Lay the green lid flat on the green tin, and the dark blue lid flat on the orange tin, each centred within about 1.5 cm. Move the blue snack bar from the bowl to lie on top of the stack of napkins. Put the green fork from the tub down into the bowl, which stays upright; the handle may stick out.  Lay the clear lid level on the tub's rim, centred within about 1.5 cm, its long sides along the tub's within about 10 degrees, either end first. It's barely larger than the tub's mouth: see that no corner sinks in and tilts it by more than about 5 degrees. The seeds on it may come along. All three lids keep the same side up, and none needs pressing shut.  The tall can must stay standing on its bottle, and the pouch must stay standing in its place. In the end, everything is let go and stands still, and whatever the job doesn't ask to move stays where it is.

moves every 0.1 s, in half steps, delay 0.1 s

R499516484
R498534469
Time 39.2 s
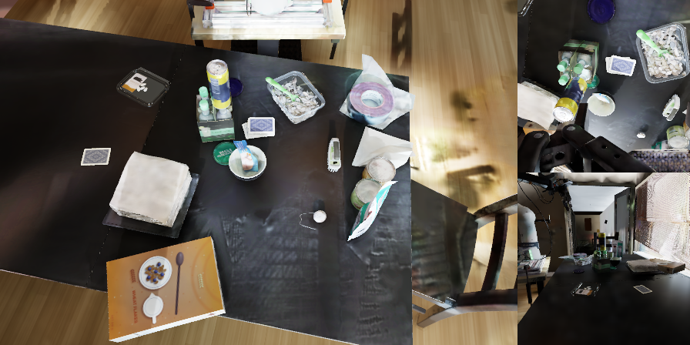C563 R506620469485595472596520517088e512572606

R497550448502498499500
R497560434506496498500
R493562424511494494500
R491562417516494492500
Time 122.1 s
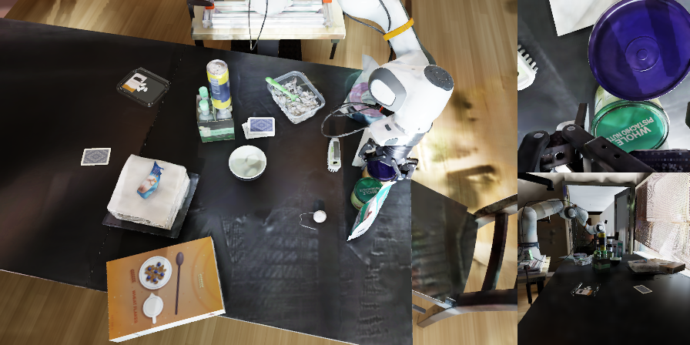C563 R587719360489598481586499449088e541619474

R503484490
R506496498
R508502499
R508502499
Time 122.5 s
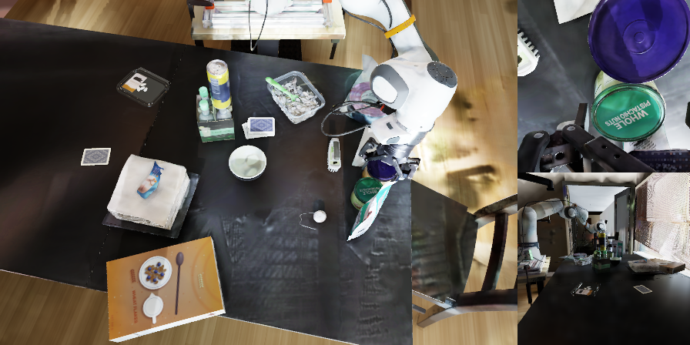C563 R586717359489597480586499449088e541618474

R508502499
R510502499
R509504497
R509506495
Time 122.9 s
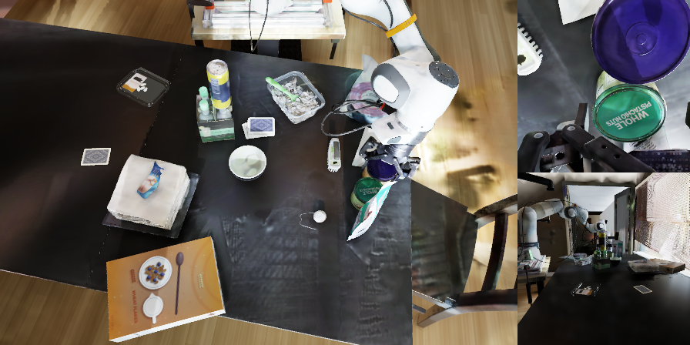C563 R587716360489598482587501451088e541619474

R505506496
R503504497
hold
hold
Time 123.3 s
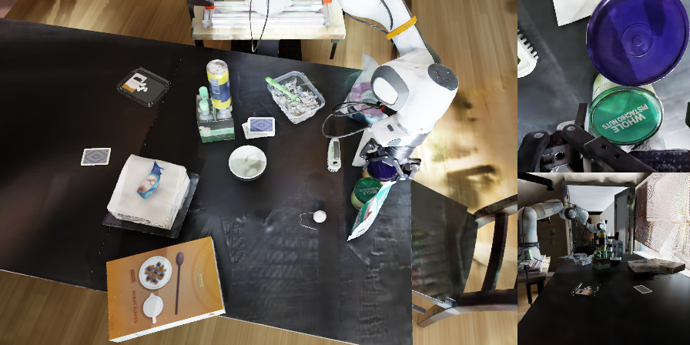C563 R587717359490598482587500451088e541621474

hold
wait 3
R494480513
R489460523
R471450546502508499500
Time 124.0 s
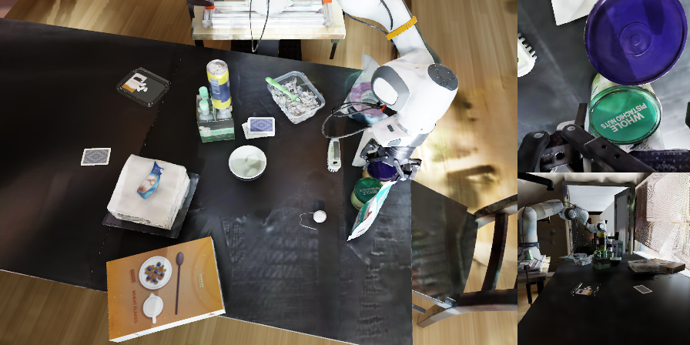C563 R587716359490598482587500451088e541618474

R455446566502516499500
R440456584504524499500
R427470596504530499500
R421482605504532499500
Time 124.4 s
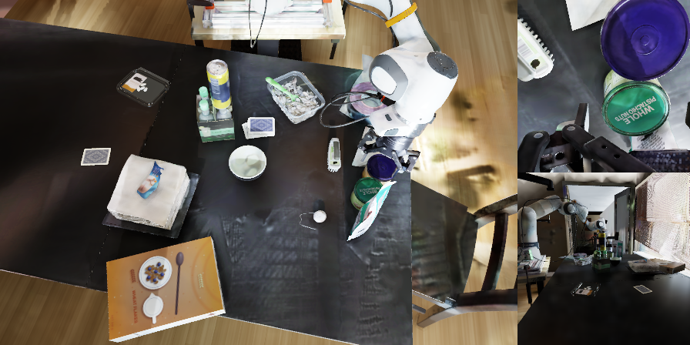C563 R583711365490598484583500444088e538607476

R416490607502534499500
R416494609501538497500
R416492609501542497500
R419490610501544497491
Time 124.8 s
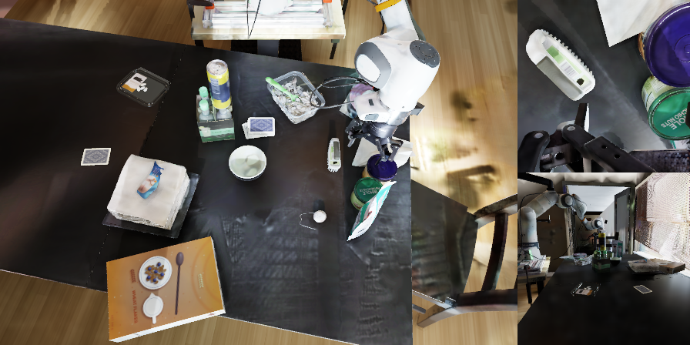C563 R573712376488599489573501431088e534594480

R421486609501546496491
R425484608501550496488
R427482609500552494495
R431482608500556494491
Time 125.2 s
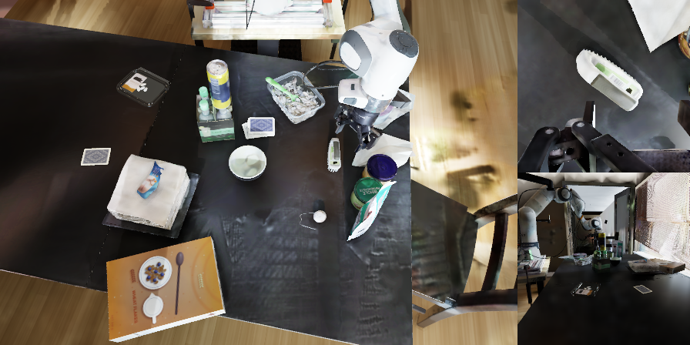C563 R564712388488599494556502417073e531584485

R433480607500558494495
R434478605497558492489
R433476603497558492495
R433474601497558492490
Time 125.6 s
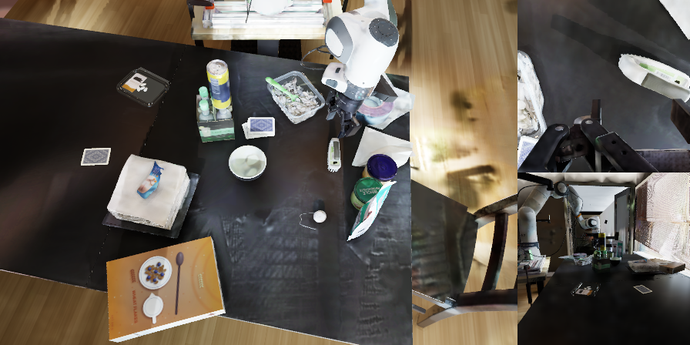C563 R556711401490600499531502405062e528576491

R433472601497560492495
R434470598496560493480
R434470598494560494485
R434468598494558494487
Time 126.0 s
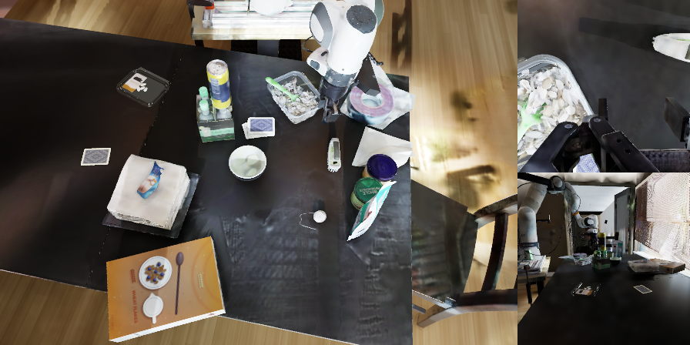C563 R548709412493600502503503400046e525569498

R433466601494556494500
R432464599494554494500
R432464599494552494500
R432464599492548494500
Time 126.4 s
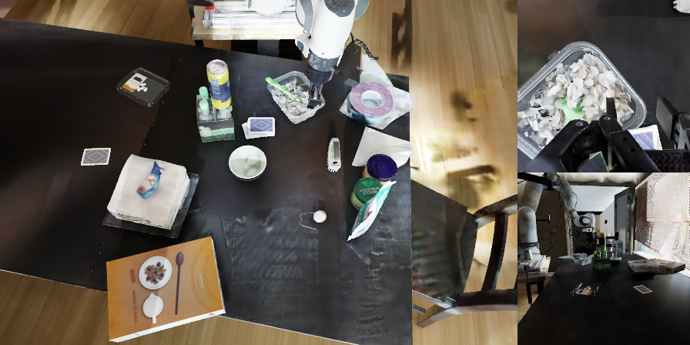C563 R540707424497600504478503402043e521562506

R433466596492546494500
R434470598492544494500
R435472596492540496500
R451476574492530496500
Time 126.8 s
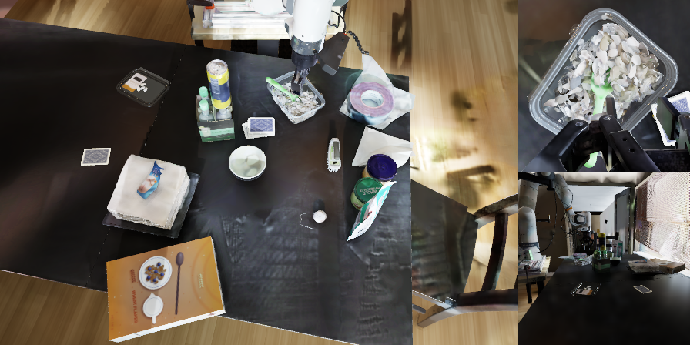C563 R531705435500600503459503409043e518557514

R459484565490526497500
R464492556490522497500
R465498554491522499500
R468498549493520498500
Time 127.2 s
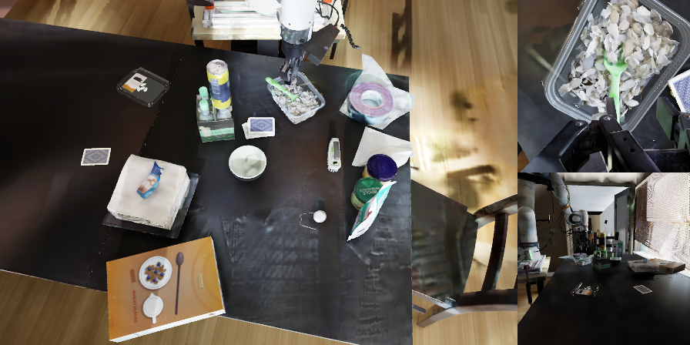C563 R526705443501600502451502413043e516555520

R475502538493518498500
R480504528493514498500
R484506522494514500500
R487506519494512500500
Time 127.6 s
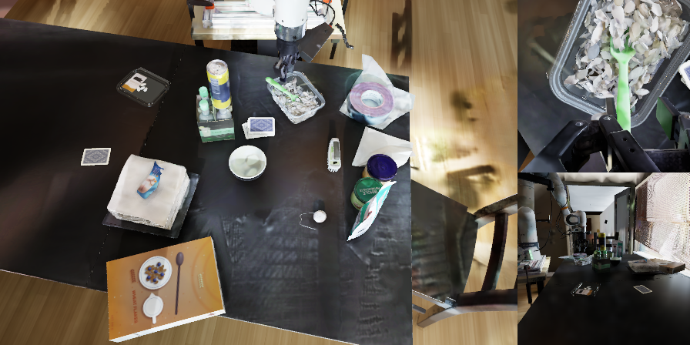C563 R523707447501600502446502416043e515554521

R487508517494512500500
R486512515494512500500
R487512513494512500500
R489510510496510499500
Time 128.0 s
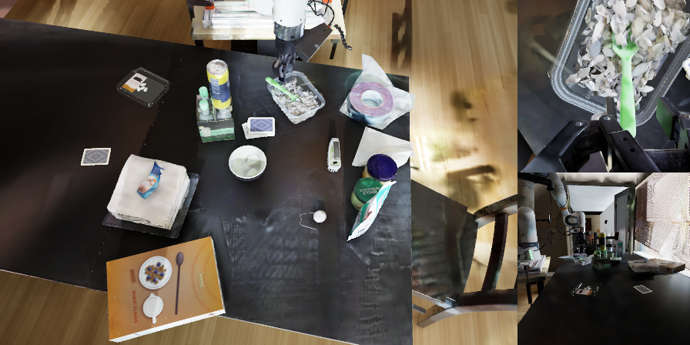C563 R523708448502600501444502417043e515554521

R490506508496508499500
R491502505496508499500
R491500505496506501500
R491500505494506502500
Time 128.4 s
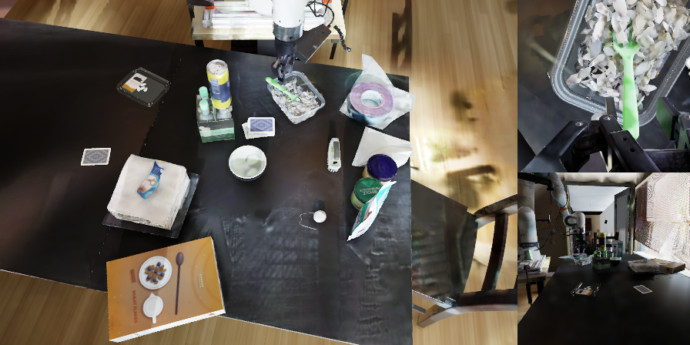C563 R522709448502600501443502418043e515555520

R491500505496504501500
R493498504
R495496504
R498494501
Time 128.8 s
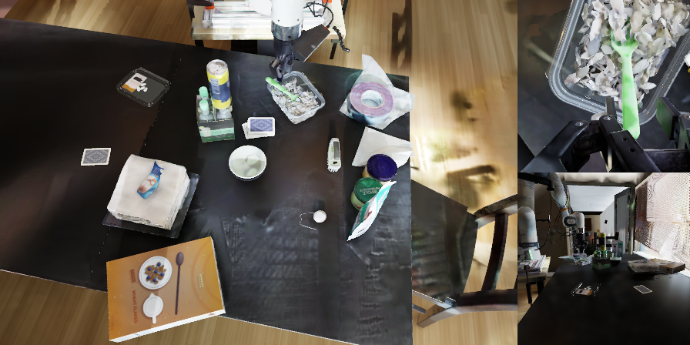C563 R522710449502600499441501419043e515555520

R498494501
R498494501
R498494501
R501496502
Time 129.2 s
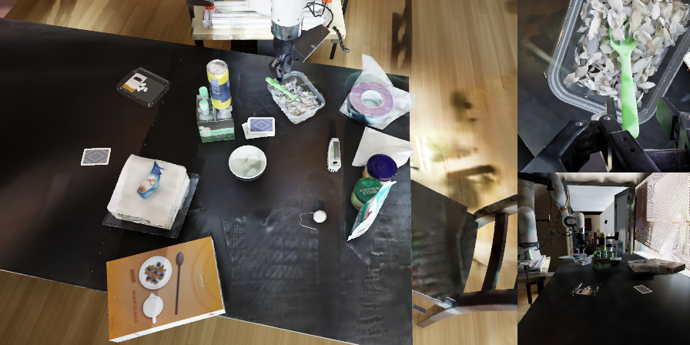C563 R521709449501600499441500419043e515554521

hold
hold
hold
hold
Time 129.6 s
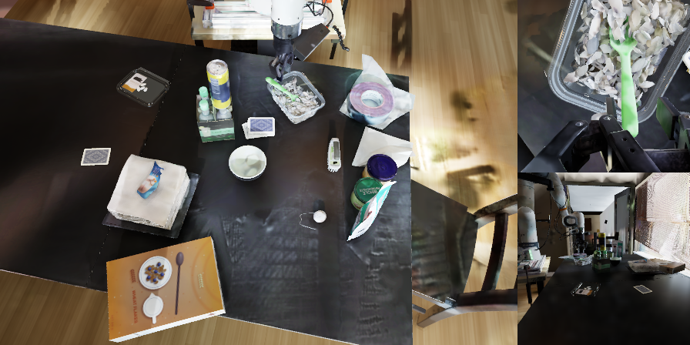C563 R521709449501600499441500419043e515554520

hold
R496520501500496500500
R491538503500490500500
R486556503500486500500
R485566501500484500500
R489566499502486499500
R496562495501490497500
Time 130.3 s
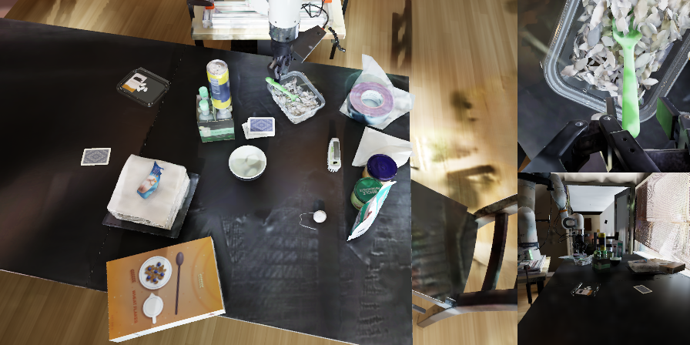C563 R519714451501600499446499416043e515556517

R501554491501494497500
R504546488
R506536485
R505532484
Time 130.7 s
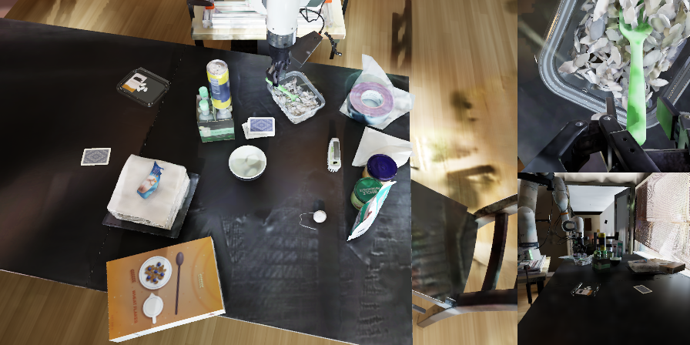C563 R518719452501600500447500415043e515558512

R505532484
R505534484
R506536485
R506534485
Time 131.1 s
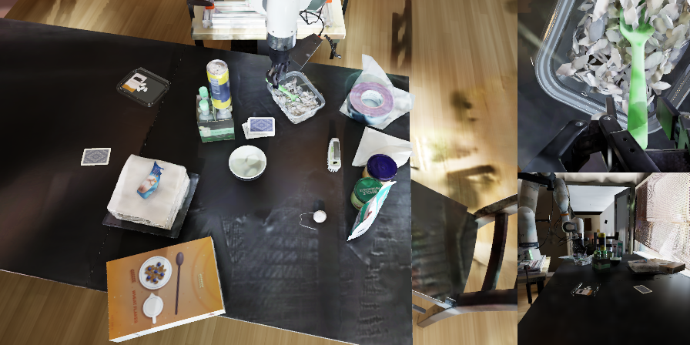C563 R518721452501600499448500415043e515560509

R506528485
R506524485
R504520486
R504518486
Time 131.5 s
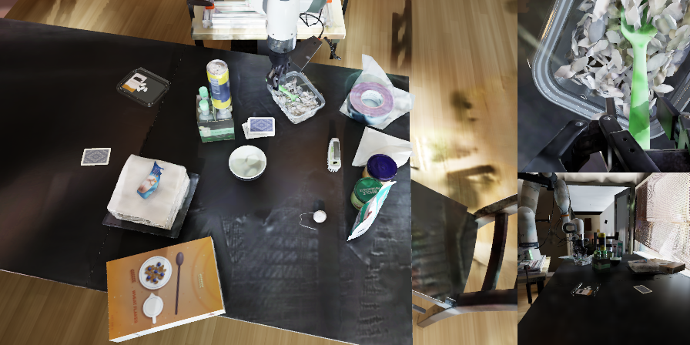C563 R518723452501600500448500415043e515561507

R504516486
R504516488
R504512492
R501508496
